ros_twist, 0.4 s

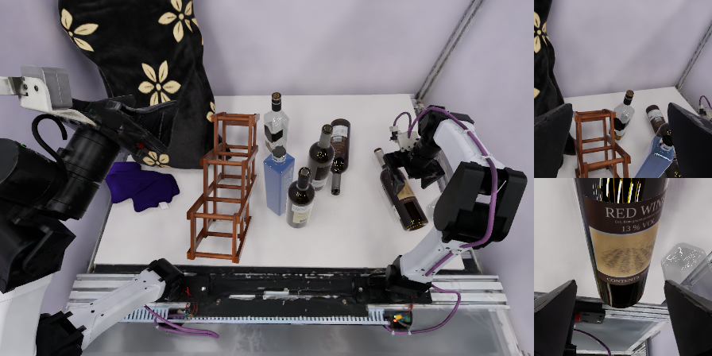R 279 -384 102, 1 0 -100, 22 -98 0, 83. L 204 212 537, 93 -34 17, -37 -91 21, 84. Camera -112 13 853, 49 3 -87, 1 -100 -3

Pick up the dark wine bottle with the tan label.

right_twist: {linear: {x: -0.020, y: -0.006, z: -0.085}, angular: {x: 0.02, y: 0.01, z: 0.01}}
right_gripper: {position: 0.084}
left_twist: {linear: {x: 0.000, y: 0.000, z: 0.000}, angular: {x: 0.00, y: 0.00, z: 0.00}}
left_gripper: {position: 0.084}
